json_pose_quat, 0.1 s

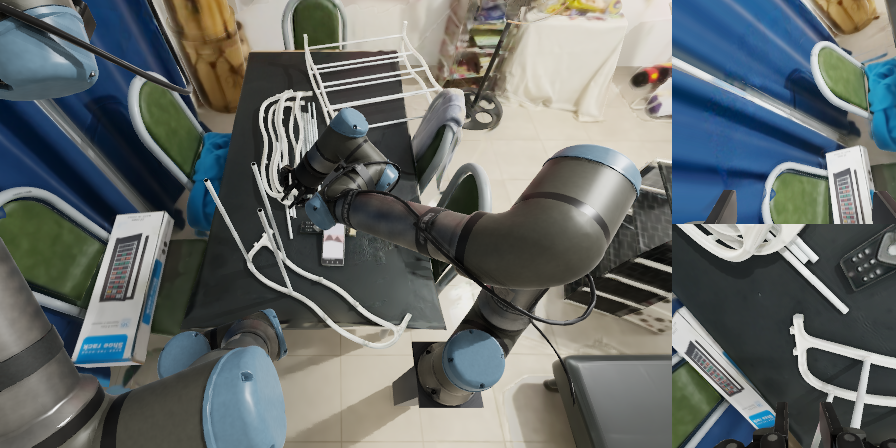R 416 116 209, -8 53 -85, -60 -70 -38, 24. L 349 386 742, 54 53 -65, 1 -78 -62, 88. Camera -117 -17 972, 52 0 -86, 0 -100 0
{"right": {"position": [0.416, 0.116, 0.209], "rotation": [0.249, -0.915, 0.293, 0.123], "gripper": 0.024}, "left": {"position": [0.349, 0.386, 0.742], "rotation": [0.319, -0.904, 0.088, -0.269], "gripper": 0.088}}

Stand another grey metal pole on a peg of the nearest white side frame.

{"right": {"position": [0.518, 0.122, 0.171], "rotation": [0.251, -0.944, 0.212, -0.013]}, "left": {"rotation": [0.318, -0.904, 0.088, -0.270]}}
